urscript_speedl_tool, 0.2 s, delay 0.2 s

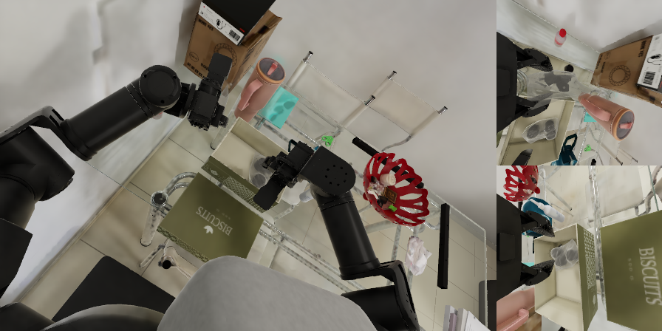R 373 723 350, 26 92 29, -82 5 57, 61. L 138 681 481, 24 84 48, 95 -12 -27, 53. Camera 853, 32 84 43, 93 -36 0

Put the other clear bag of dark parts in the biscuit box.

speedl(in_tool([-0.082, -0.195, 0.024, 0.15, -0.12, 0.69]), a=5) # right
rq_move(74) # right
speedl(in_tool([-0.014, 0.137, 0.105, -0.15, 0.53, 0.89]), a=5) # left
rq_move(216) # left
